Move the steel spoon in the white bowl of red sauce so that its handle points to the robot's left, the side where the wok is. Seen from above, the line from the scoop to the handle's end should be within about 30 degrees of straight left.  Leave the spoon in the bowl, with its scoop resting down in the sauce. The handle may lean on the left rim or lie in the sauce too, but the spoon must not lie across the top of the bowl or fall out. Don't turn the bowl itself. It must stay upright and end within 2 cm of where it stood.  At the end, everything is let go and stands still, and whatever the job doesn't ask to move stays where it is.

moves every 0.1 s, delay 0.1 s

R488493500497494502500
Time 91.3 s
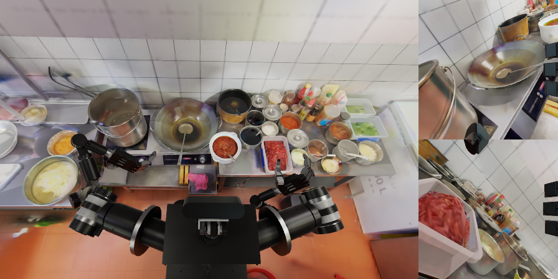C562 R623791371496533594400500496114e622792283 L396794386500538593600501500114e364776321

R475485501495489505500 L501498500
R465478501495487505500 L502498501
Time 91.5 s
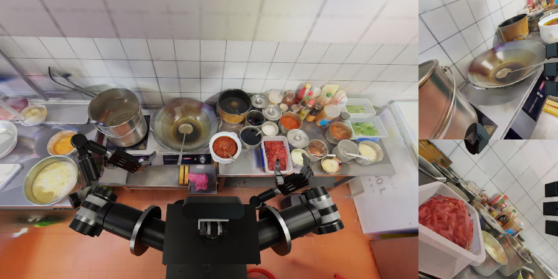C562 R618788372488537592401495489114e624792281 L396794386500538593600501500114e364776321

R459475501494486505500
R457474501495486506500
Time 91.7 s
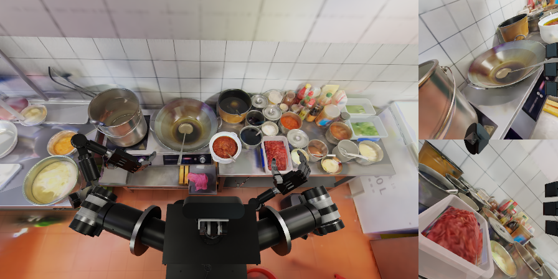C562 R610783372477541588403491479114e626791278 L396794386500538593600501500114e364776321

R457473501495487506500
R457473500494487506500
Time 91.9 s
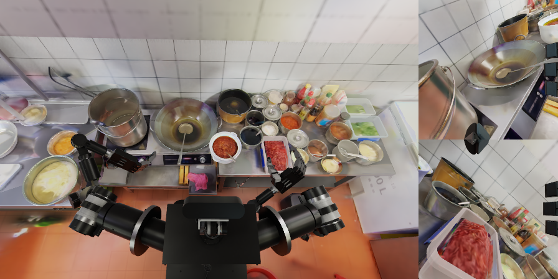C562 R601778372467544584406486470114e626791276 L396794386500538593600501500114e364776321

R457473500495486506500
R457474501495486506500
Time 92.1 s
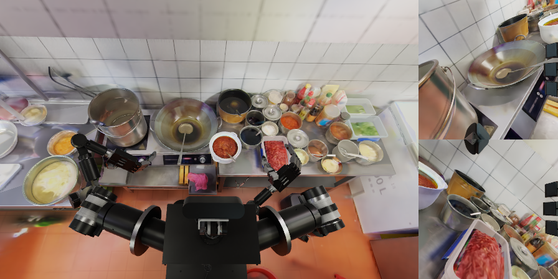C562 R591772372457546578410480462114e624791275 L396794386500538593600501500114e364776321

R457473501494487506500
R457473501494487506500
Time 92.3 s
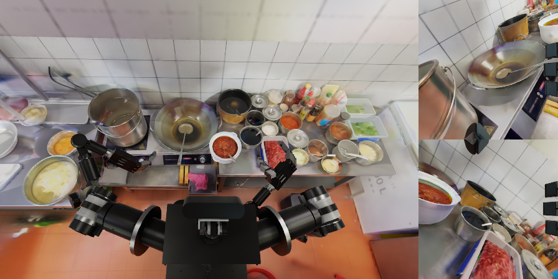C562 R582767372448548571415475454114e621791275 L396794386500538593600501500114e364776321

R457473501495487506500
R464478501495487506500
